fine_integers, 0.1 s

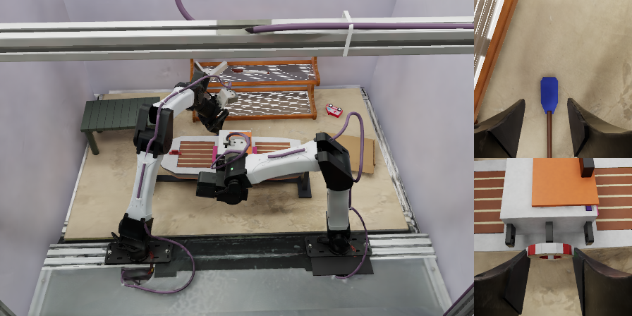R 180 9 177, 93 -5 -36, -6 -100 0, 51. L 492 65 63, 25 -56 -79, -91 -40 -1, 49. Camera -638 29 1172, 66 -2 -75, -4 -100 0
18019,917,17707,25614,-749,17620,5128,49202,6545,6252,22454,-14660,7735,4947

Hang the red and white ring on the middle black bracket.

18784,879,17894,25523,-736,17716,1045,49204,6541,6259,22453,-14660,7737,4960
